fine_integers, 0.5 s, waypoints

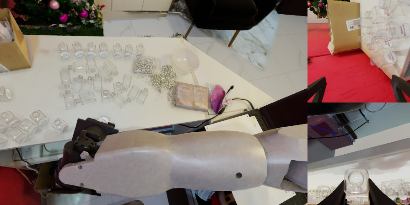R 481 -71 26, 51 -26 -82, 47 88 1, 28. L 444 239 114, 93 0 -37, -37 -1 -93, 89. Camera 330 -54 551, 34 -33 -88, -25 -94 25
48089,-7064,2552,6153,24634,-1848,2814,44424,23890,11395,-14951,14806,-10144,8928

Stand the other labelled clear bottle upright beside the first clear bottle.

50757,-3992,10839,11040,27011,1437,2482,44424,23890,11395,-14951,14806,-10144,8928
